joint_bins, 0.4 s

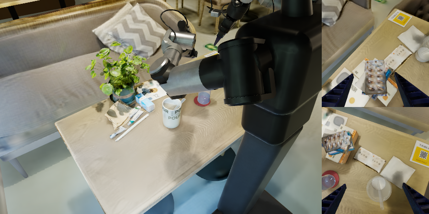R joints -47 -63 20 -99 -68 87 -77, 470 -293 255, 38 14 -91, 35 -94 0, 102. L joints -62 23 -45 -77 49 50 86, 528 -101 201, 47 -59 -66, -79 -62 -1, 76. Camera -254 653 839, 58 -44 -68, -61 -79 -1

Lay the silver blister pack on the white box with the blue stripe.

done
